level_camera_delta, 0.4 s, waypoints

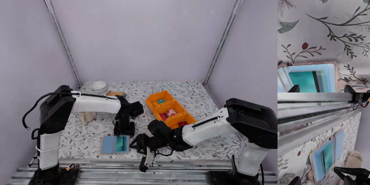R -25 604 288, -80 60 6, -60 -80 4, 56. L -85 626 370, -4 100 -2, 100 4 -6, 58. Camera 666, -1 64 77, 100 1 0

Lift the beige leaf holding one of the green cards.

R500500500500500500499 L492491494501499501501
